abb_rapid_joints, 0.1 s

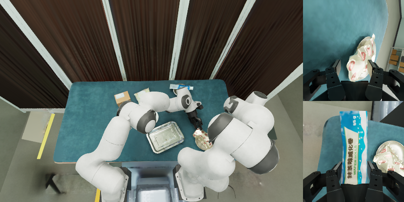R joints -40 -3 -9 -144 -10 126 85, 245 -560 152, -26 10 -96, -13 98 13, 45. L joints -32 55 -22 -84 -36 119 -10, 314 -361 45, -67 -39 -63, -54 -33 77, 53. Camera -91 -10 1191, 49 -1 -87, -4 -100 -1
T_ROB_R: MoveAbsJ [-39.5,-3.1,-8.8,-144.0,-9.7,126.1,85.0], vmax, fine, tool0;
T_ROB_R: g_MoveTo 44.9;
T_ROB_L: MoveAbsJ [-32.3,55.4,-22.1,-83.7,-36.1,118.5,-10.3], vmax, fine, tool0;
T_ROB_L: g_MoveTo 52.5;

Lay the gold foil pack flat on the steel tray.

T_ROB_R: g_MoveTo 5.3;
T_ROB_L: MoveAbsJ [-33.1,55.4,-22.8,-84.6,-36.8,120.2,-10.3], vmax, fine, tool0;
